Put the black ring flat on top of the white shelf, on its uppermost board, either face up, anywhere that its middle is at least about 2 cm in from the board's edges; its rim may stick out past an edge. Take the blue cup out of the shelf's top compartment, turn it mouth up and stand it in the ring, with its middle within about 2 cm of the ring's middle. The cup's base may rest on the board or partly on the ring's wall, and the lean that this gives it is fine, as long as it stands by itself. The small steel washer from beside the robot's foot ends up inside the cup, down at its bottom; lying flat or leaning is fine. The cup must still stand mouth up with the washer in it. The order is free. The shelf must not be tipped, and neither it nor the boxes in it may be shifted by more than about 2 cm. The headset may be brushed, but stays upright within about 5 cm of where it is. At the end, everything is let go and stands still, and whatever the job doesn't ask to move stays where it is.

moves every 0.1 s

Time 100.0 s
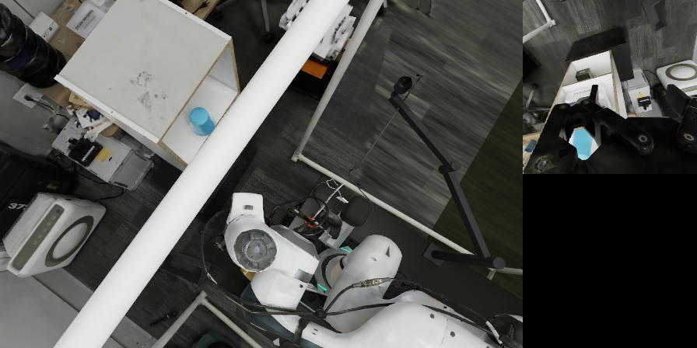C580 R484725256484598515424497435087e600647190

R510509507495500496500
R521517514490500492500
R520516514491500492500
R524519519489500490500
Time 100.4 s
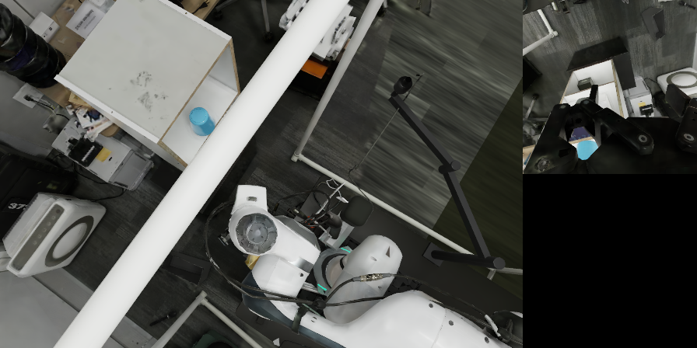C580 R488730258488599508424496436087e598646192

R527521521487499488500
R526518521488499488500
R527519524486499487500
R529520525485499486500
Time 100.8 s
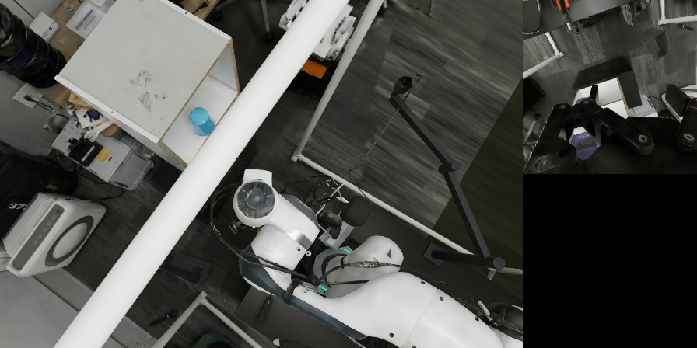C580 R497737262499600496423496436087e592641196

R526518524487499487500
R527520525486499487500
R529521526485499486500
R526518524486499487500
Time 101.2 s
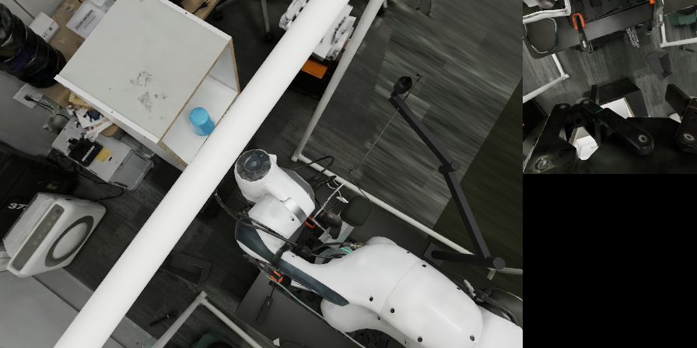C580 R505744268510598482422496437087e583637204

R528519526485499486500
R529520527484499486500
R527518525486499487500
R528520527485499487500
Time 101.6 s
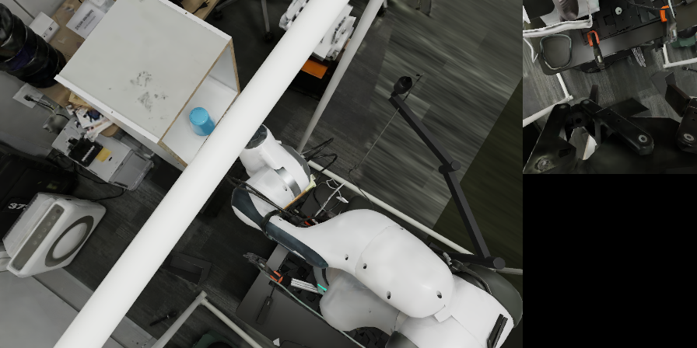C580 R513750273520593470422497438087e573633214

R530521527484499486500
R527519525485499487500
R528520527485499486500
R529521528484498486500
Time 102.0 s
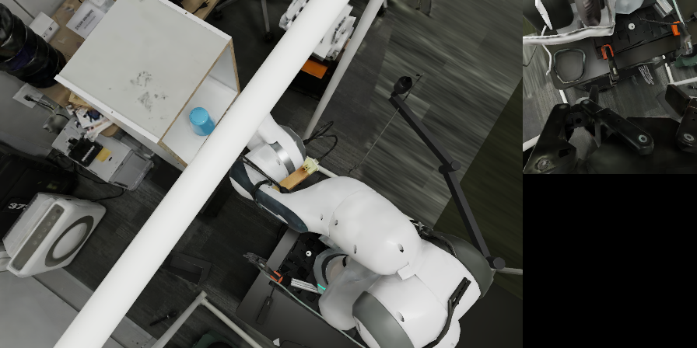C580 R522757279532584456421498439087e560634228

R527518526485498487500
R528520528485499487500
R530521529484499486500
R527519527485499487500
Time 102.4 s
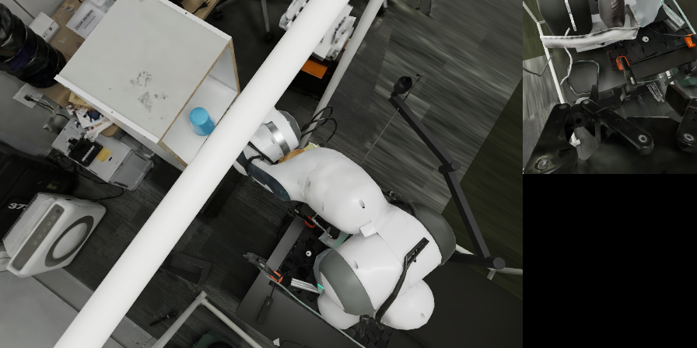C580 R531764284541573446421499439087e549638241

R527519527485499487500
R525518526486499488500
R523515524487499489500
R520512522489499491500
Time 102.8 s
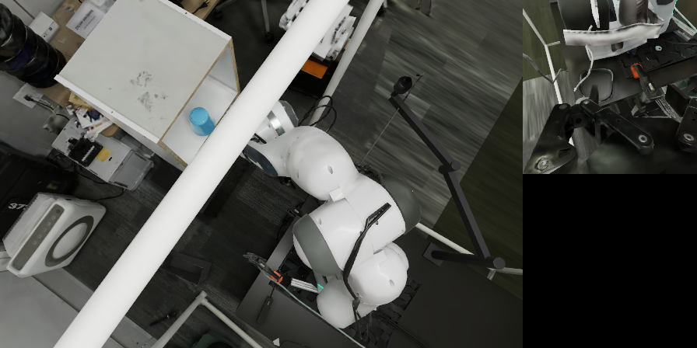C580 R537770289548562438421500439087e541644253

R516509520490500492500
R514506517492500494500
R511503515493499495500
R510501514494499495500
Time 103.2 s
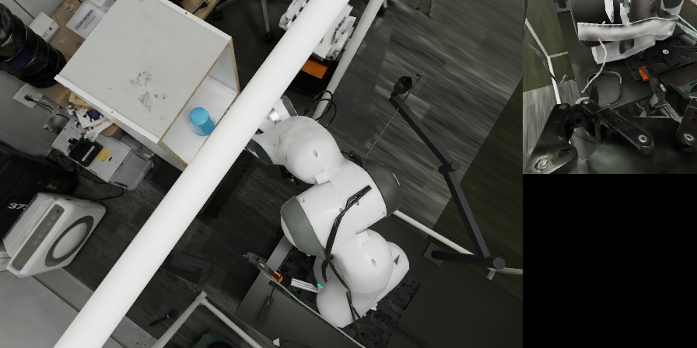C580 R542774293551553433421500439087e536651261

R509500512495499496500
R509500512495499496500
R509500511495499496500
R509500511496499497500
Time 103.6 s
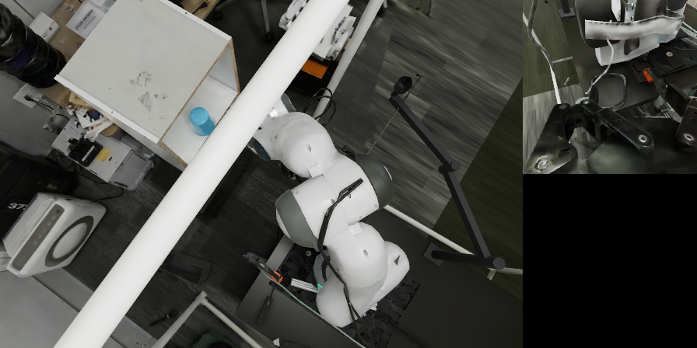C580 R543775294553550431421500439087e534653264

R507499509497500498500
R505497508497500498500
R504495507
R503494506
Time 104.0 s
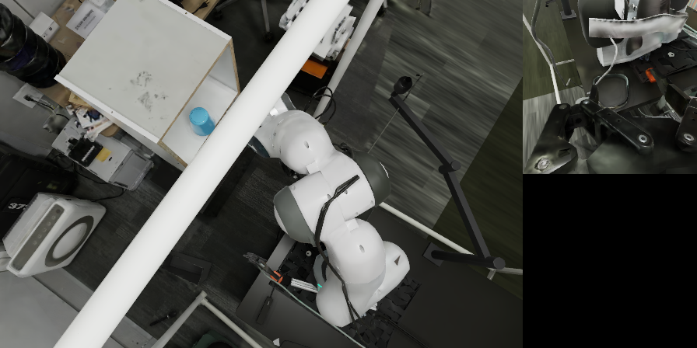C580 R544776295554548430421500439087e533655266

R502494506
R502495505
R502496505
R502498503
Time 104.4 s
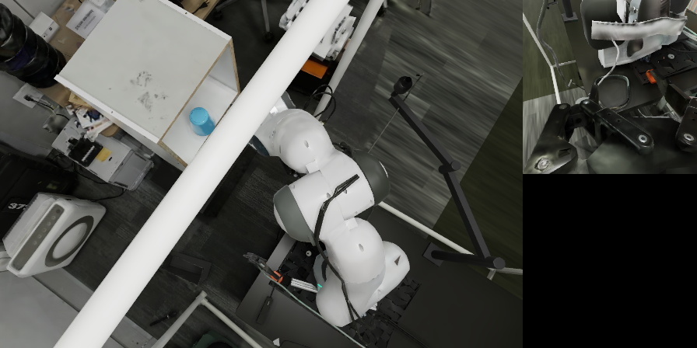C580 R545775296554547430421500439087e533656267

R502499502
hold
hold
hold
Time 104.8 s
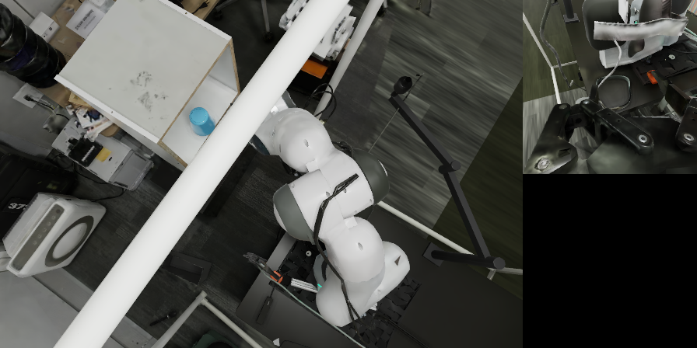C580 R545775297554546430421500439087e533656267

hold
hold
R500513492501501500460
R500527486501502500460
R500529485501502500460
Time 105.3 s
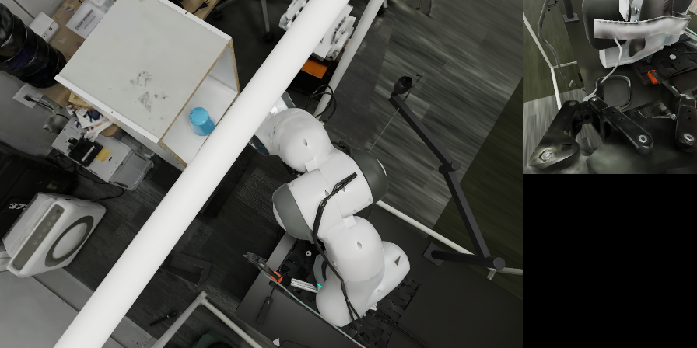C580 R546777296555545430421500439069e532657268

R499538479501503501460
R497543475502504501462
R496544474502505501472
R500544470502505501482
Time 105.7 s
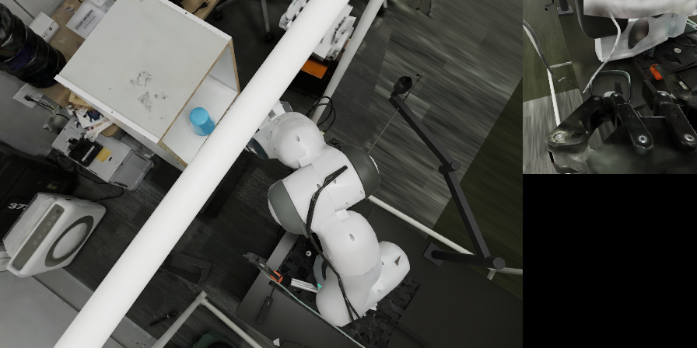C580 R547788290554545429421499439030e530661270

R503542467503506500492
R504535469503505500500
R506528470503505500500
R506522472504504501500
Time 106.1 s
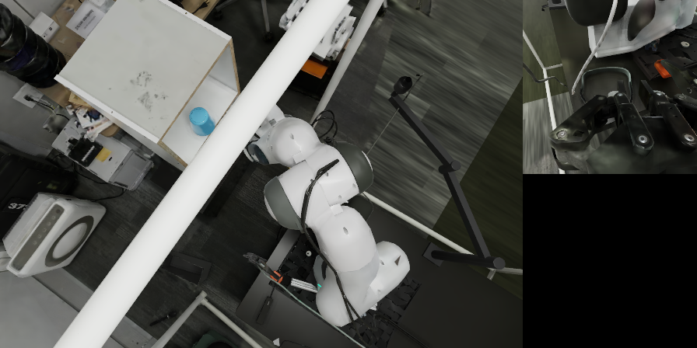C580 R551797283553544428420499440025e529664273

R505518475504504501500
R504515477504504501500
R502512481504504501500
R500512484504504501500
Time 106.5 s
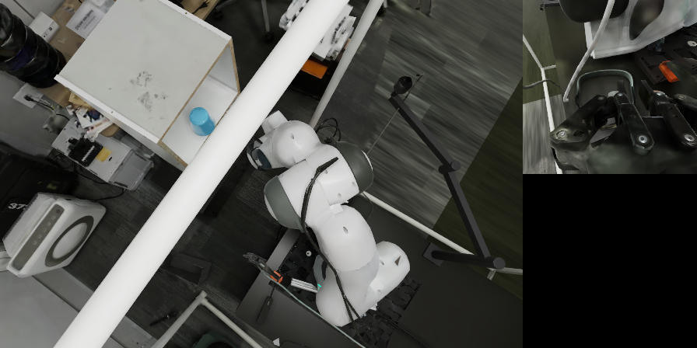C580 R554800278553544427420499440025e529664273

R498512486504504501500
R498512487504504501500
R497513488504504500500
R497513488503504500500
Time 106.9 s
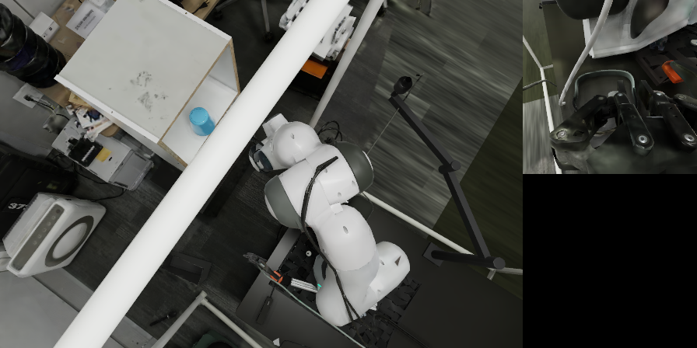C580 R555802277553544428420499441025e529664273

R497513489503504500500
R496511490503504500500
R495509491504504501500
R494507492504504501500
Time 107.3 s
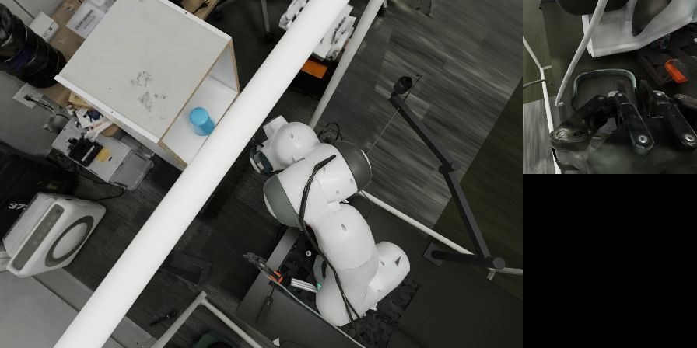C580 R555804276553544427420499441025e528665274

R494506492504504501500
R494505492503504501500
R494505492503504500500
R495503494503503500500
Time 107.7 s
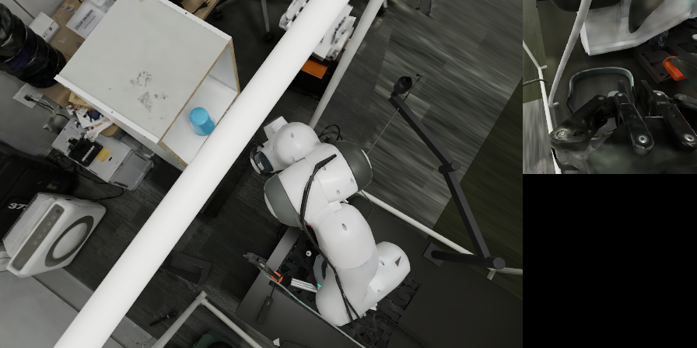C580 R555805275551545427418499442025e529665274

R497501496502502500500
R498499498
R498498499
R499498500
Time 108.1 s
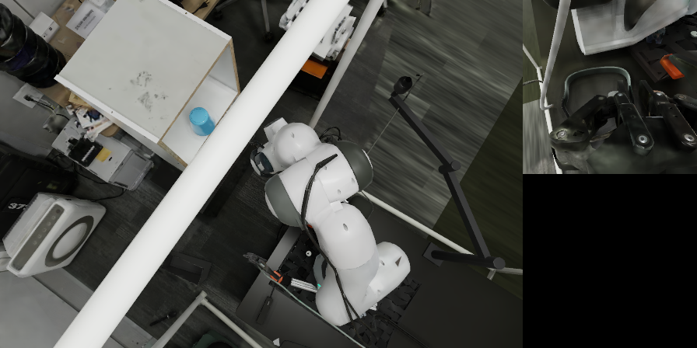C580 R554806274550546427418500443025e529665274

R499498501
hold
hold
hold
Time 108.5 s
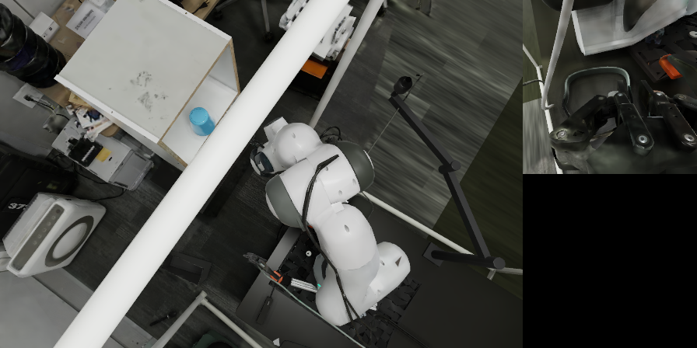C580 R554805274550547427418500443025e529664273

hold
hold
R501500500500500500474
R501500500500500500474
R501500500500500500477
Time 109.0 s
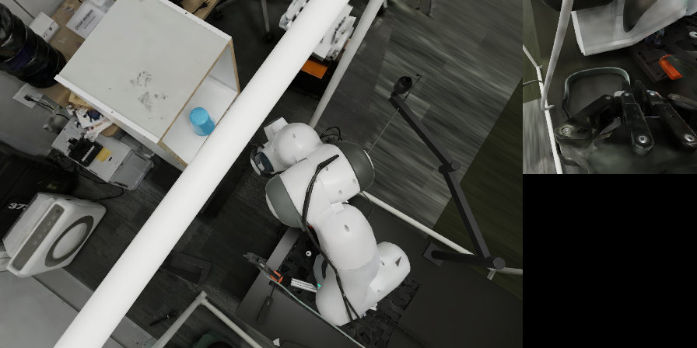C580 R554805274550547427418500443008e529664273

R501500500500500500487
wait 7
R488496507501501501497
R477492513
R464491520502503502497
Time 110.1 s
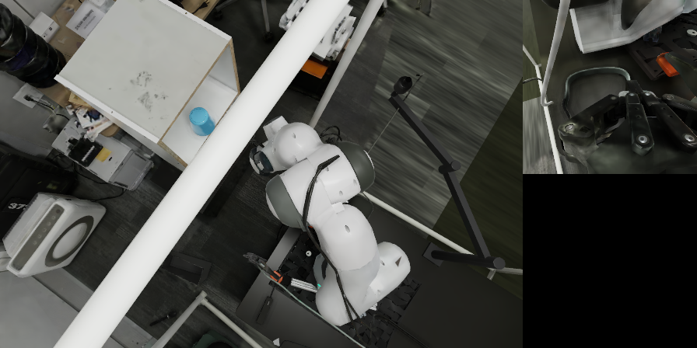C580 R551805276549548427417500444003e529664273

R456490524502504501497
R460491521502504500497
R460488519501506500497
R459485518501508500497
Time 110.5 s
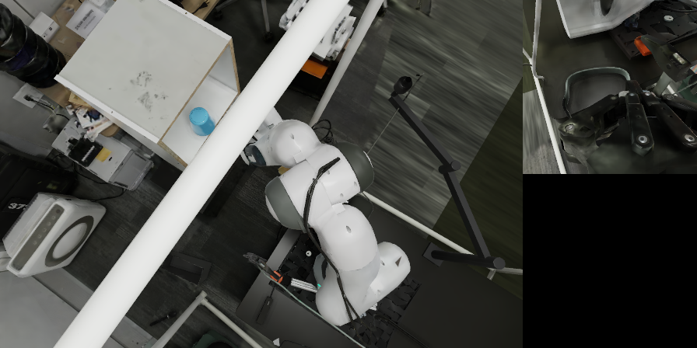C580 R540803282544553427414500448003e529664273

R462484516501508499497
R462471511502514499497
R462458506502519499497
R465446500503523499497
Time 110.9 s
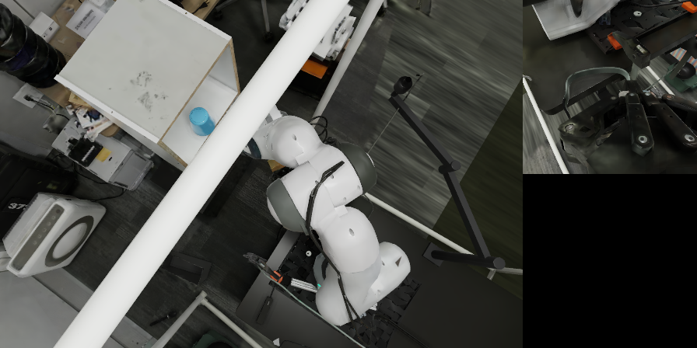C580 R528797285533555424408501461003e531661271

R469438497503526500497
R473434494503527500497
R477434490503527500497
R478435487503527500497
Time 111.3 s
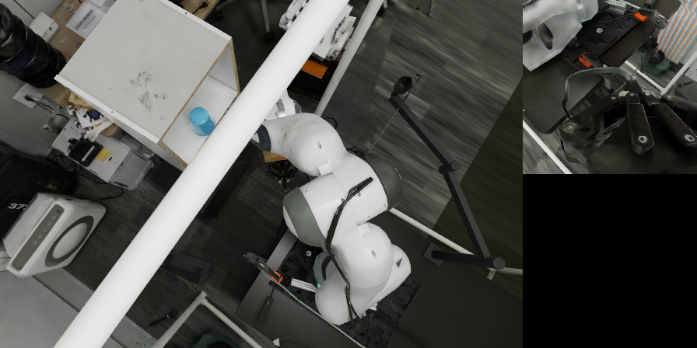C580 R519779286511559420401502487003e539651263

R477436486503527500497
R476435487503527500497
R476434489502527500497
R476433492502528500497
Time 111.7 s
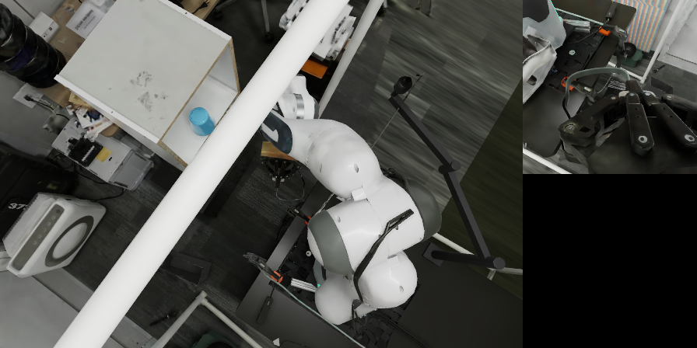C580 R512762284489563423401502515003e549641251

R476433495501528501497
R476432499500528501497
R476431502500527502497
R476430507499527503497
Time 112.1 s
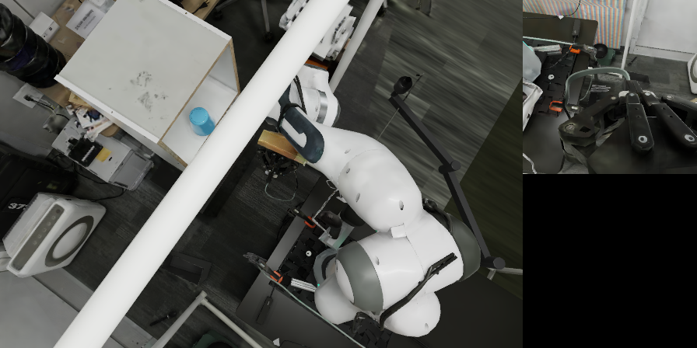C580 R504743287467565432410500543003e559635237

R476430510498527503497
R476429515497527504497
R476429519496526504497
R477429524495526505497
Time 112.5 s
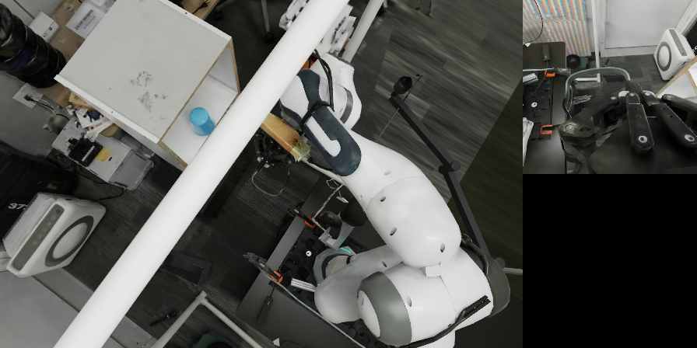C580 R497722292447563444426497567003e566633225

R477430530495525505497
R477430536495524505497
R476432540495524505497
R475433543495524505497
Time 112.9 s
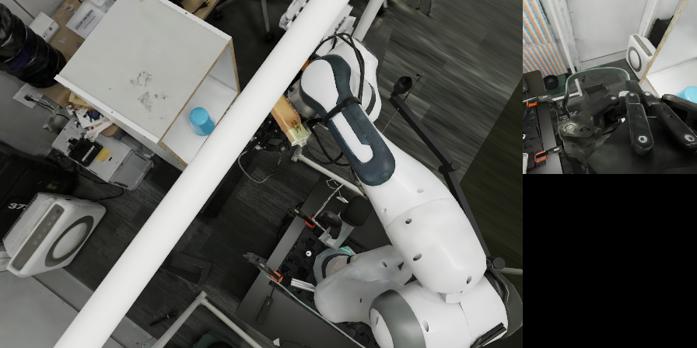C580 R492704300432558456443496582003e570633219

R475434543495524505497
R475434544495523505497
R474435543495523505497
R468440544495523505497
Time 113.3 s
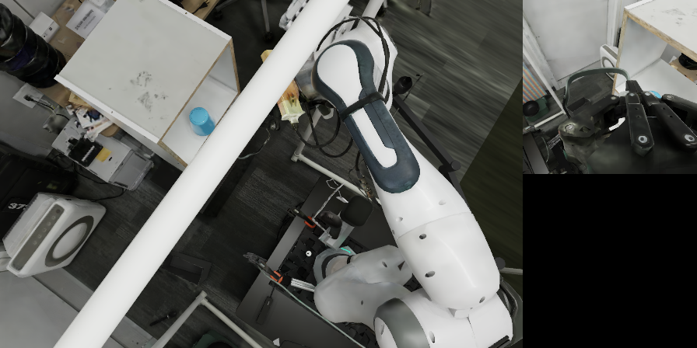C580 R485682315418552476469497595003e571633216

R463445545496524505497
R459459542496521504497
R458470538496519503497
R460480533497515502497
